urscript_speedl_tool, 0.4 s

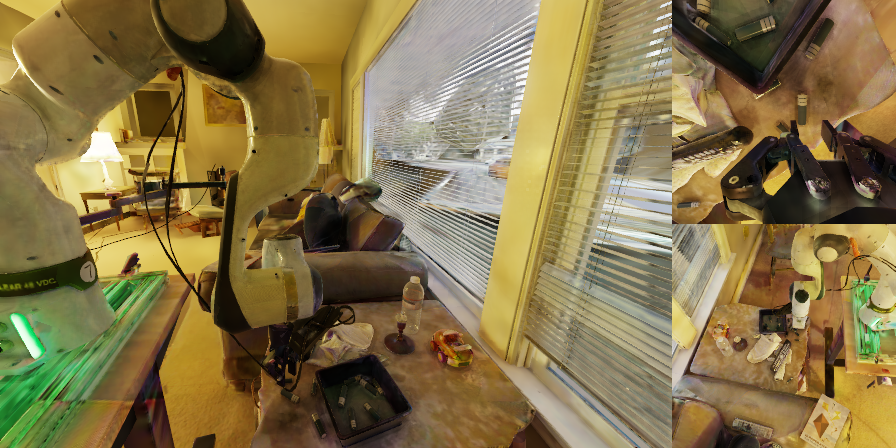R -104 519 491, 0 100 -1, -53 -1 -85, 35. Camera 587, 1 28 96, 100 -2 0

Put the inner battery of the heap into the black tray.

speedl(in_tool([-0.001, 0.001, 0.029, 0.00, 0.00, -0.02]), a=5)
rq_move(156)
